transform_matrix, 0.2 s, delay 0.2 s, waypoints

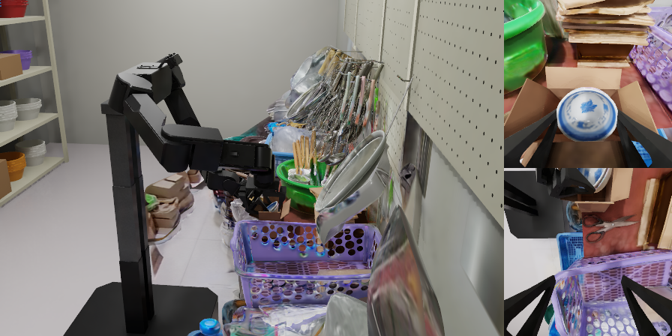R 450 -306 188, 0 17 -99, 100 0 0, 99. L 452 -109 90, 82 -5 -57, -3 -100 5, 82. Camera 579 -1761 853, -11 93 -34, 99 11 0
right matrix: -0.003 1.000 0.001 0.450 0.986 0.003 0.168 -0.306 0.168 0.002 -0.986 0.188; gripper: 0.099
left matrix: 0.571 -0.028 0.821 0.452 0.027 -0.998 -0.053 -0.109 0.821 0.053 -0.569 0.090; gripper: 0.082

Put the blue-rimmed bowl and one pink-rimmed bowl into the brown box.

right matrix: -0.006 1.000 0.002 0.450 0.986 0.006 0.165 -0.306 0.165 0.003 -0.986 0.187; gripper: 0.100
left matrix: 0.649 -0.047 0.759 0.456 0.004 -0.998 -0.066 -0.099 0.761 0.046 -0.648 0.085; gripper: 0.076
